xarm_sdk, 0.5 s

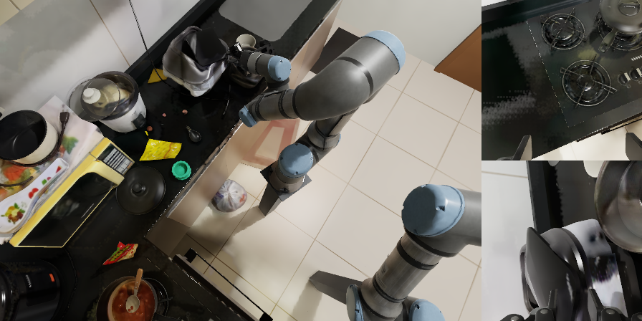R -66 -821 205, 12 -84 -52, -5 52 -85, 32. L 374 354 403, 46 -4 -89, -1 -100 5, 88. Camera 335 -164 1072, -19 -27 -94, -82 57 0
right.set_servo_cartesian([-66.1, -820.6, 205.4, -121.6, 0.9, -172.8])
right.set_gripper_position(309)
left.set_servo_cartesian([373.9, 353.8, 402.9, 177.0, -27.4, 0.9])
left.set_gripper_position(850)

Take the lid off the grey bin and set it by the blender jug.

right.set_servo_cartesian([-59.3, -847.1, 174.1, -105.0, -0.1, -169.2])
right.set_gripper_position(307)
